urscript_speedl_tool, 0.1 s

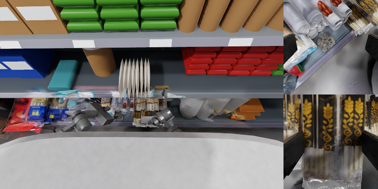R 62 973 375, 1 91 42, 100 -1 -1, 68. L -239 893 389, 33 85 41, 74 4 -67, 94. Base. Camera 1122, -2 86 52, 100 3 0

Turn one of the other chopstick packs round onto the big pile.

speedl(in_tool([0.000, 0.000, 0.000, 0.00, 0.00, 0.00]), a=5) # right
rq_move(127) # right
speedl(in_tool([0.006, -0.185, 0.064, 0.54, 0.07, -0.90]), a=5) # left
rq_move(0) # left
set_base([0.000, 0.000, 0.00])
